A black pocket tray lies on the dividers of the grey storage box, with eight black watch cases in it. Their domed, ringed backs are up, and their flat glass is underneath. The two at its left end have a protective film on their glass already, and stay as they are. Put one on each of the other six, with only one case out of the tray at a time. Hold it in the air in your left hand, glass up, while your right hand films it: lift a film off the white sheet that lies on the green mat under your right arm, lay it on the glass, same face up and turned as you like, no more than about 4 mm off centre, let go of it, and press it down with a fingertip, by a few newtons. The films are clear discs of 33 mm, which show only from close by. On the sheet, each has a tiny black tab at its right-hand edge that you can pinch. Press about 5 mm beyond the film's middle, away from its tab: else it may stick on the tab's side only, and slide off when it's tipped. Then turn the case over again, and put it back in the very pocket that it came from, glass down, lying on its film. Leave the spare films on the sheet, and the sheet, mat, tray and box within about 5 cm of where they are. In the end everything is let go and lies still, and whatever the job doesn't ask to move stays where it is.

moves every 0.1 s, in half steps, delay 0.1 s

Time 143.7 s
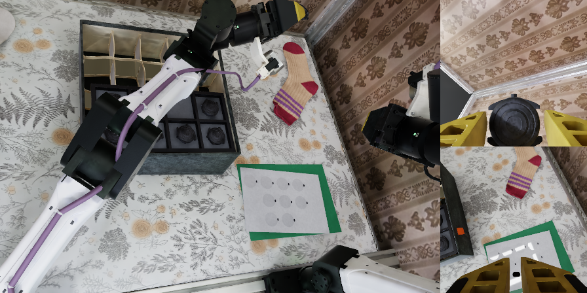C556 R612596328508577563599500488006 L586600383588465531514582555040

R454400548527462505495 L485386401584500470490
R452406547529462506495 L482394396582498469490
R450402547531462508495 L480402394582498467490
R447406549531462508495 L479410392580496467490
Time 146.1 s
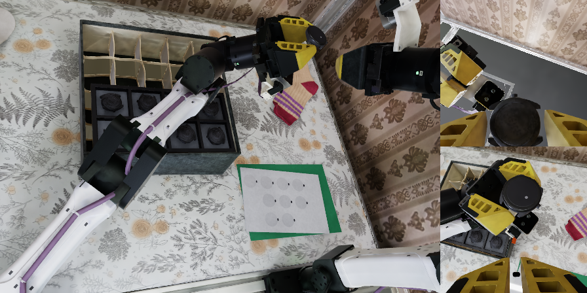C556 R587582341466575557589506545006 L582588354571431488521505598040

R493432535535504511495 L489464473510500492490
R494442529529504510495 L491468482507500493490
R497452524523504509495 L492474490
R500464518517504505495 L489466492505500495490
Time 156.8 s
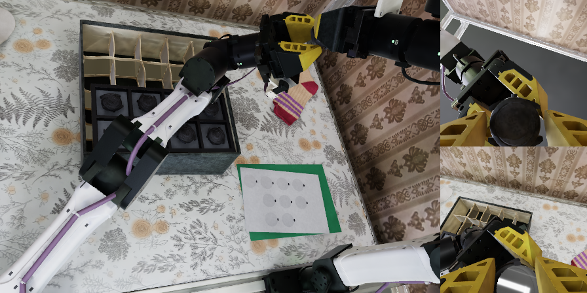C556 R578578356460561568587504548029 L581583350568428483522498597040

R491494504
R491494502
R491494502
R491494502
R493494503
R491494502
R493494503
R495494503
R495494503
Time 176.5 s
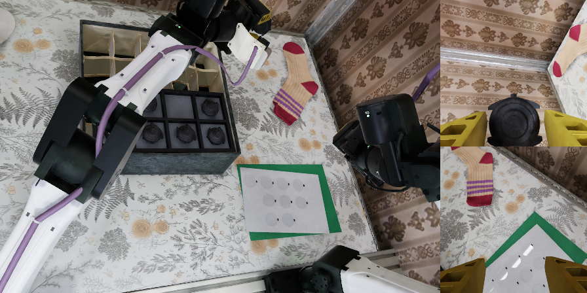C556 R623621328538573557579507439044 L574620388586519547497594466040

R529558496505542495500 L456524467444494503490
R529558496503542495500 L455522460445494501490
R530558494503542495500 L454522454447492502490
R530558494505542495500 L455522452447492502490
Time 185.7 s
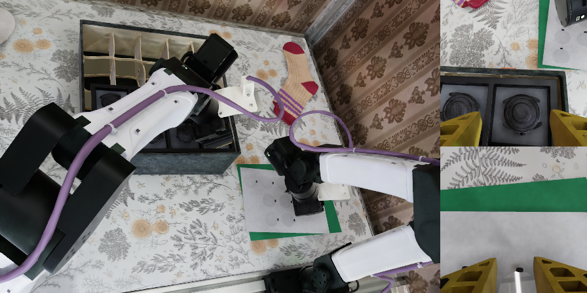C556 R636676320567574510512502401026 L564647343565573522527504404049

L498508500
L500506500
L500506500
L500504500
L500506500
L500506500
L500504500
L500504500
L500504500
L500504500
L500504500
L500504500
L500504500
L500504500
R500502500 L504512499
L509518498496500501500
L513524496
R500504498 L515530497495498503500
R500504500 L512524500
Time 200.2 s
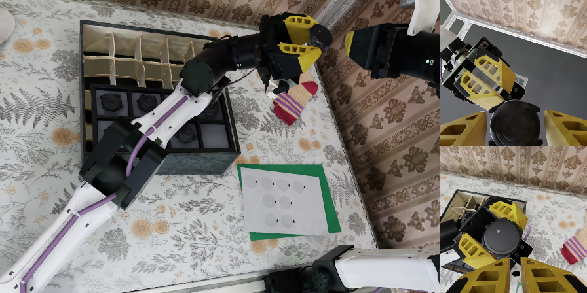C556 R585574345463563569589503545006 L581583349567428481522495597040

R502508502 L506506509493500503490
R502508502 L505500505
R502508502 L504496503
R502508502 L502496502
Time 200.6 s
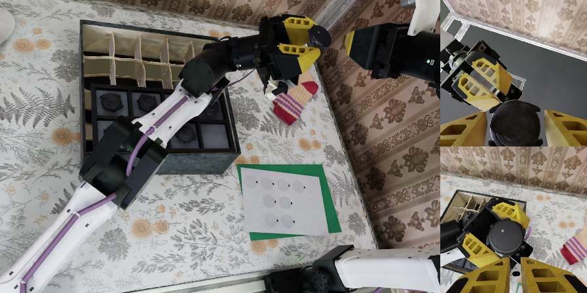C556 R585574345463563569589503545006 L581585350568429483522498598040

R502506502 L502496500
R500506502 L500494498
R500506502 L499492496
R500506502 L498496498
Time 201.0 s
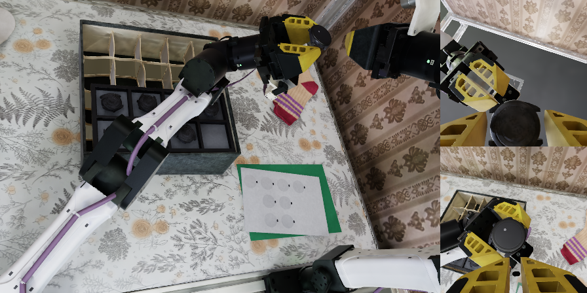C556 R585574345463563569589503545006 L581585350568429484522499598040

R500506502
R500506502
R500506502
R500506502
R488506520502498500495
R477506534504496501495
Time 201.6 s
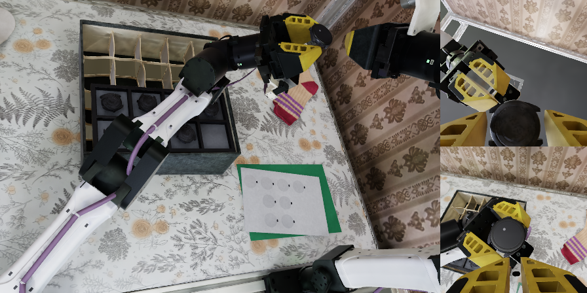C556 R585574346463563568590504544006 L581584350568429484522499598040

R469506545505494503495
R472502537505494503495
R475500532507494504495
R478498526508494502495
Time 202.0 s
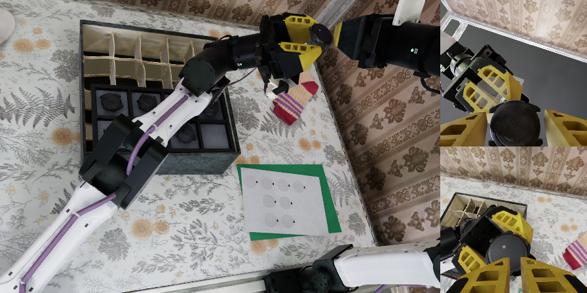C556 R582576351463563569590504544006 L581584350568429484522499598040

R478500526506492501495
R478506526504492501495
R479506524504492501495
R480502520504492501495
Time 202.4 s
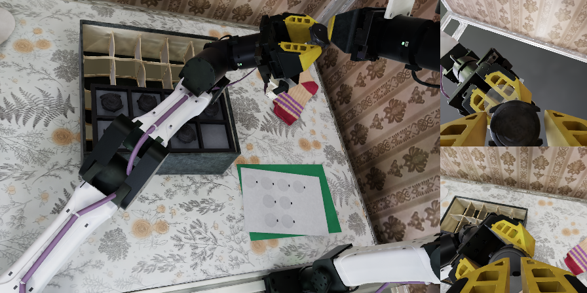C556 R580576354463562569589504544006 L581584350568428484522499598040

R480500520504492501495
R480502520504492501495
R483498515506492501495
R486490507508492502495
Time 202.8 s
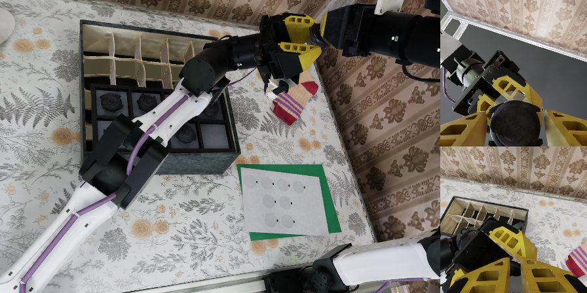C556 R579578356463563568589504544006 L581584350568428484522498598040

R489490504506492501495
R489492504506492501495
R489494502504492501495
R489494502504492501495
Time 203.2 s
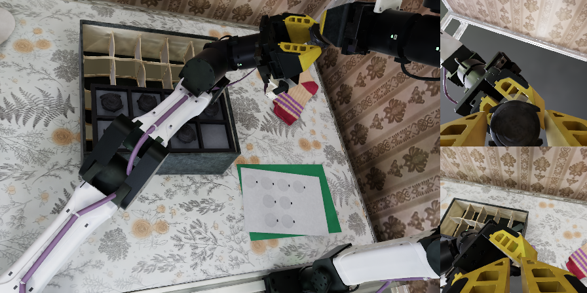C556 R579578357463562569589504545006 L581584350568428484522498598040

R491494502504492501495
R493496503504494501495
R496498501
hold
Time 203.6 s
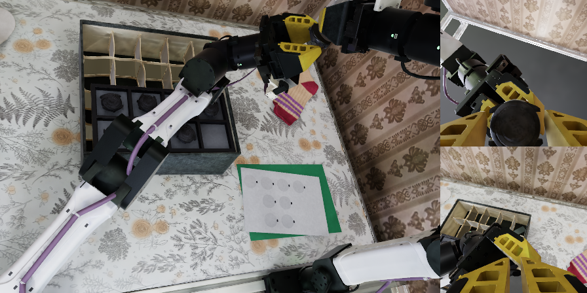C556 R577577357460561569588503548006 L581584350568428484522498598040

hold
R502504498
R502504498
hold
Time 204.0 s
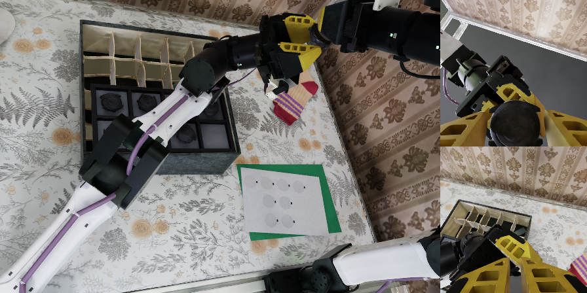C556 R577577357460560569587503548006 L581584350568428484522498598040

hold
R502498498
R502496498
R502496498
R499498496
R497500493498502500495
R499500494
R499500494
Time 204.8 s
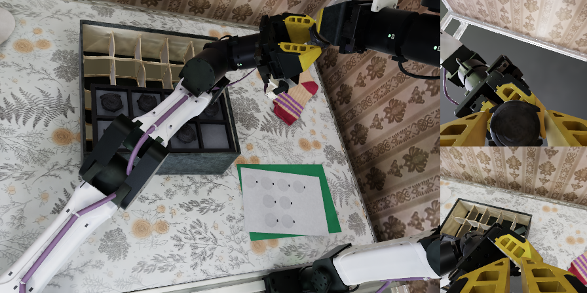C556 R577578357460561568587503549006 L581584350568428484522498598040

R503500496498502500514
R503500496498502500511
R503500496498504500508
R503500496
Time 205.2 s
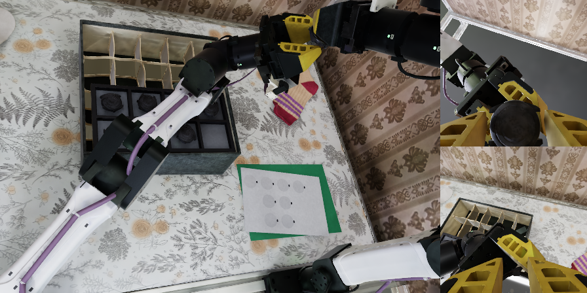C556 R576578357459561568587503549017 L581584350568428484522498598040

R503500496
R505500497
R506490499502502500500
R506482499504502503500
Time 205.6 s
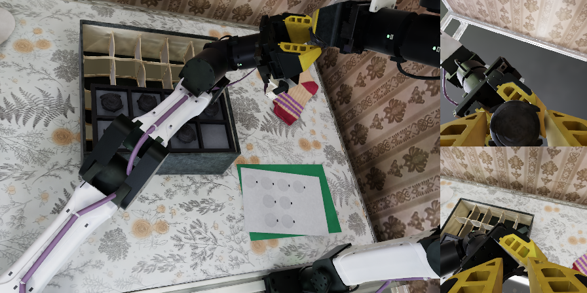C556 R576578357459561568587504549017 L581584350568428484522498598040

R506476499505502503500
R507472497505502503500
R513480488505502503521
R516488481502502500521
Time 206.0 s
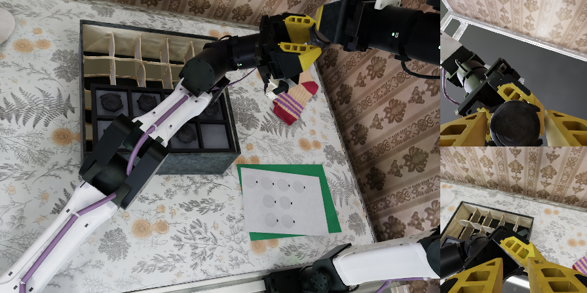C556 R576575356459559569587504549021 L581584350568428484522498598040

R519494477502502500511
R521496476
R519504475
R516512481498502498500
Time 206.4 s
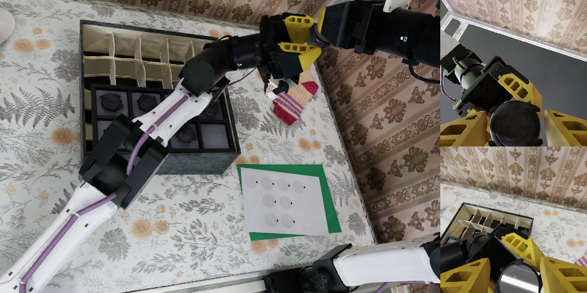C556 R578573353458557570587504549037 L581584350568428484522498598040

R515518485
R513518486496502497500
R511512488
R510506492
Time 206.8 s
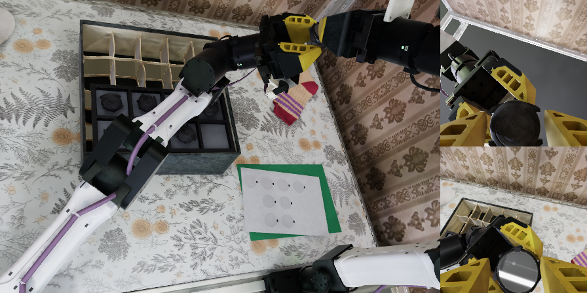C556 R579576352459559569587504549037 L581584350568428484522498598040

R509504494
R509504494
R507504493
R507504493
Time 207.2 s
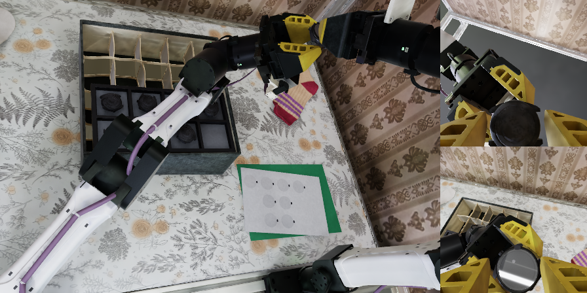C556 R579576352459559569587504549037 L581584350568428484522498598040

R507502495
R504500499
hold
hold
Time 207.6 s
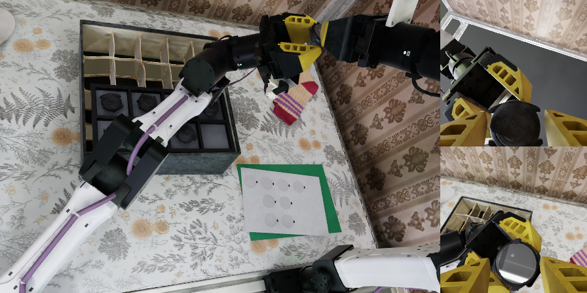C556 R580576351459559569587504548037 L581584350568428484522498598040

hold
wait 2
R500504500498500500463
R502510498496498497463
R503512496496498497486
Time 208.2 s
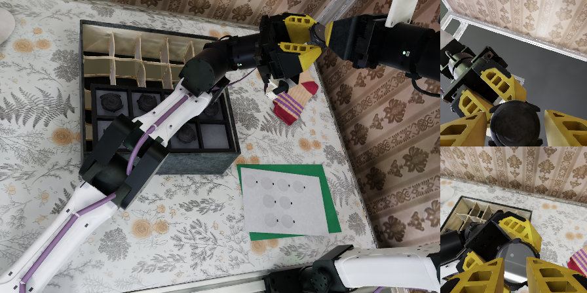C556 R580576351459560569587504548007 L581584350568428484522498598040

R501514496495498497500
R501514496
R501512496
R501514496
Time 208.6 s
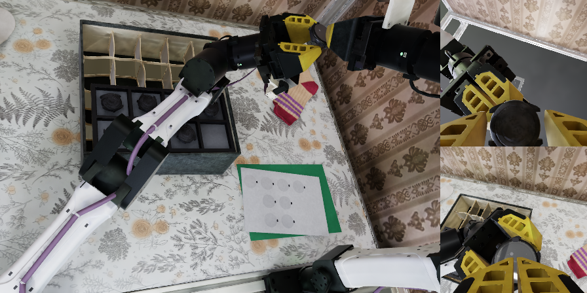C556 R580578351460561568588504548000 L581584350568428484522498598040

R501512496496498497500
R501512496495498497500
R500516498495498497500
R500518498493498496500
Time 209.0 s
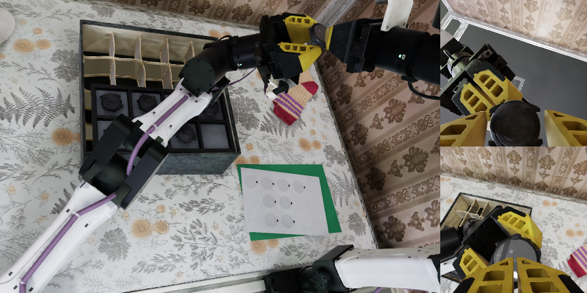C556 R580578350460561568588504548000 L581584350568428483522498598040

R500522498493498496500
R498524498493498496500
R498528498491498494500
R498530498489498494500
R498532498489498494500
R500536498489498494500
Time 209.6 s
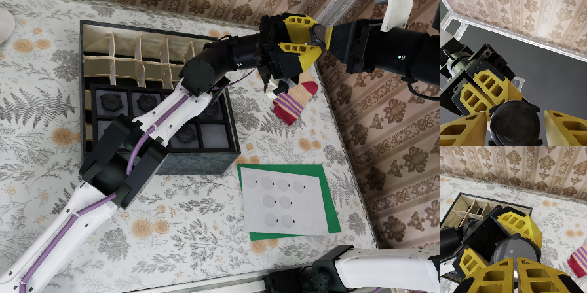C556 R580578350460561569588503548000 L581584350568428483522498598040

R498538498487498493500
R500500500500500500500
hold
hold
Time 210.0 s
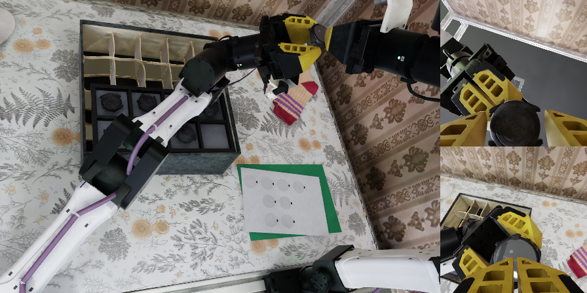C556 R580579350460560569588503548000 L581584350568429483522498598040

hold
R500486498
R502472498
R510456492498502500500 L503496505496502501490
R514454491 L506496509491504504490
R537480479491514496540 L511494518480508508490
R559504469485522493540 L517494528471510513490
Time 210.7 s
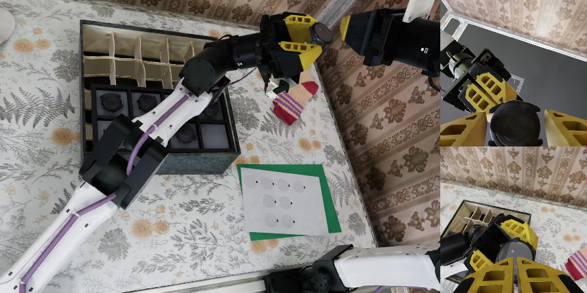C556 R582570349459558571588504548008 L581584351568428484522500597040

R573522464482530490529 L523494539460514516490
R582520455485532491506 L522478541454516517490
R586514450491534494500 L519462536452516515490
R588518448491534494500 L518456534450516515490
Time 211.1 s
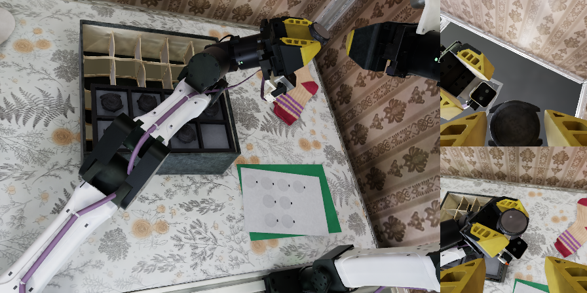C556 R592572343472564571594503534044 L585588358574433496527524593040

R578534458489536494500 L514456531450516515490
R567544471487536493500 L515460529451518513490
R557554481487536495500 L515470527449518512490
R554552484491538496500 L515478527446516514490
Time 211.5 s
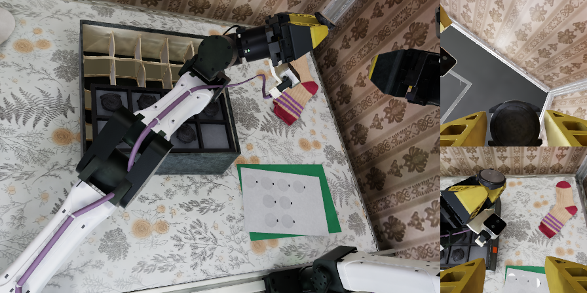C556 R602577337485568572598503518044 L588587365578439508530549582040

R552550486494538499500 L516482524446516514490
R547544489498538500500 L513476519447516512490
R540542494500538500500 L510474512449514508490
R536540501502538500500 L510478510447514508490
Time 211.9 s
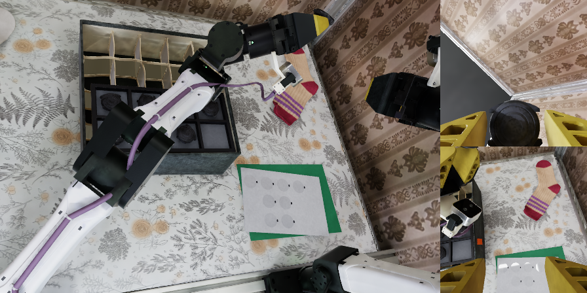C556 R609585334497571570600501502044 L591590370583448519529570565040

R532540504504538501500 L509484508447514508490
R529540506505538503500 L509486504447514508490
R527540505507538504500 L508490500448512506490
R527540505509540504500 L505490495448512506490
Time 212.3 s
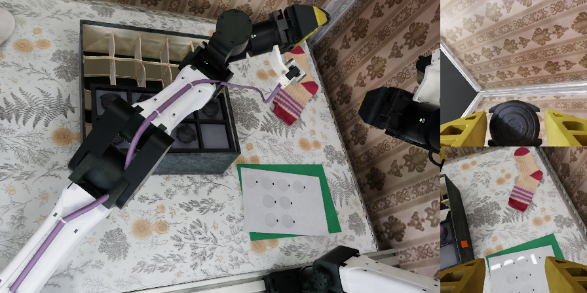C556 R614594332510573567599500485044 L592594375587460530526587542040

R525540507510540502500 L504490491448512506490
R525540509510540502500 L505488487450512504490
R525542509510538502500 L502490482450510504490
R525544507508538502500 L502494480449510502490
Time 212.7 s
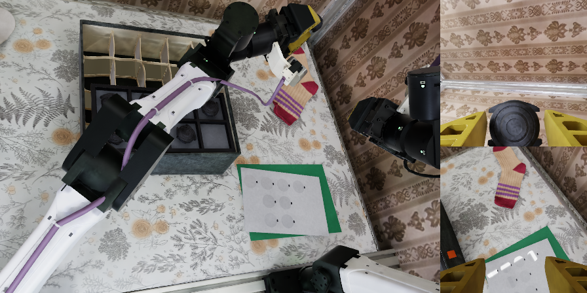C556 R618604332523573564594501465044 L592600378589476539521597512040

R523544507508538502500 L501498476449508502490
R523544507510538502500 L499496473449508502490
R523546507508538502500 L498498467449508502490
R521550506508538500500 L497496465449506502490
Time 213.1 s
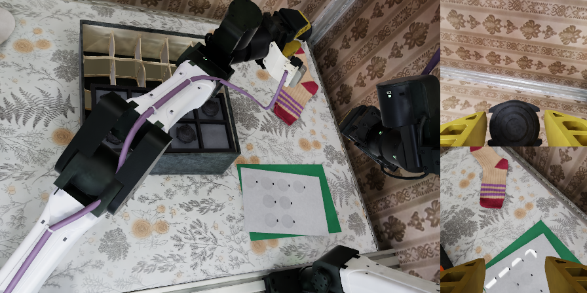C556 R621612332533573560586503449044 L591608379589492544516597484040

R521550506508538500500 L494496460449506500490
R521554508506538499500 L494498458449504500490
R519556508505538497500 L493500454449504500490
R521558508503538496500 L491502451449502500490
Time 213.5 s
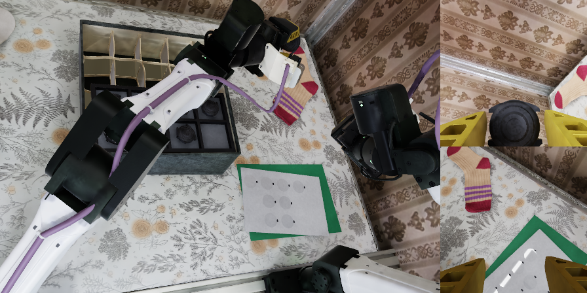C556 R623621332541573555576506435044 L589615377588509547513590458040

R521560506503540496500 L488504447449502500490
R523560507503540496500 L487502444449500500490
R524560505503538496500 L485502442449500500490
R526562503503538496500 L485502440451498498490
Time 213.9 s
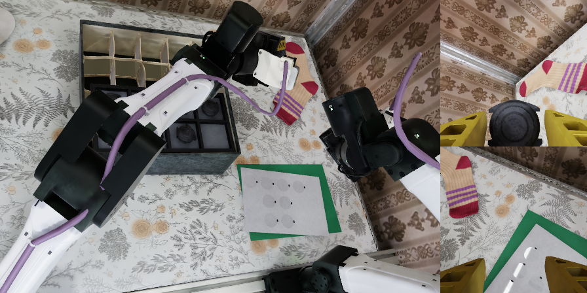C556 R624629333548573548565507424044 L586622374585524547512577438040

R528562502501538494500 L482504435451496498490
R528564502501538494500 L481506433449496500490
R529566500499538494500 L481506431449494500490
R527566499499538494500 L479504431451494500490
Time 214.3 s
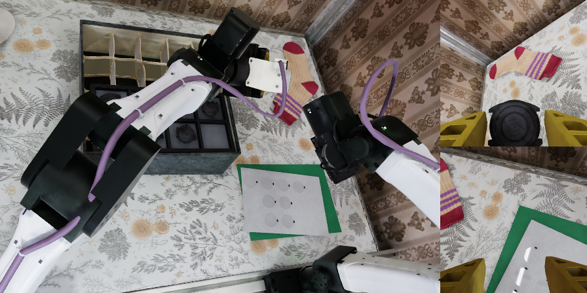C556 R626639334555574540550509414044 L581630368580541544513559420040

R527568497499538494500 L474508425451492500490
R527572495499538494500 L475508424451492500490
R530576494499536494500 L471508419451490500490
R528578493497536493500 L471506419451488502490
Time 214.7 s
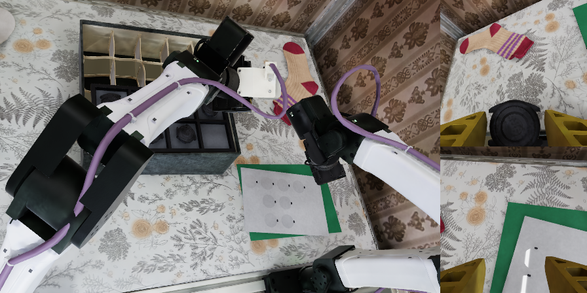C556 R629652334561574528532509406044 L574639359572558537518536408040

R526580493497534495500 L472506417453488503490
R522576492497530495500 L477502422457490502490
R520564490497524495500 L483498431464492499490
R517552487495518495500 L493498445472496496490
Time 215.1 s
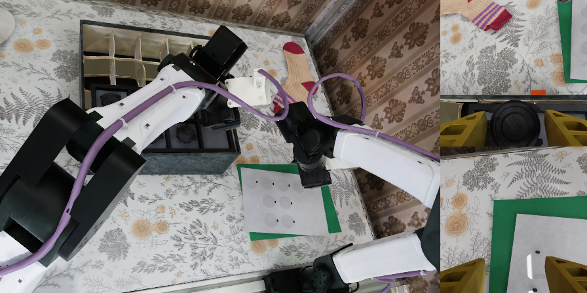C556 R631663335565574520517511402044 L567645350565570529525516405040

R513544486493512496500 L498498457478498496490
R514540482491510496500 L505496464483502495490
R514536480489508496500 L508492469487502493490
R515532478487506495500 L512492472489504492490
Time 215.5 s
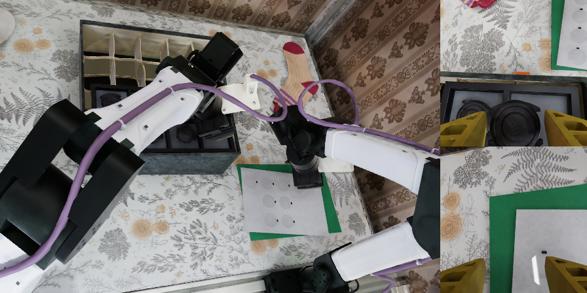C556 R631667336565574519512514402044 L565648347562574526528509405040

R513530476485504495500 L512494472489504492490
R513530476485504495500 L512496472489504492490
R513530474483504495500 L513498474489504492490
R513528474483504495500 L513498474489504492490
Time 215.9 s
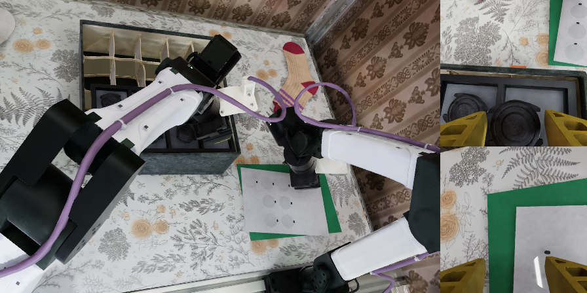C556 R632670336565574518510515402044 L564650346560576524530506405040

R513524474483504495500 L515494476492506490490
R514520472483504495500 L515494478494506491490
R514516472483504493500 L516492479494506491490
R514516470483502493500 L518488481494506491490
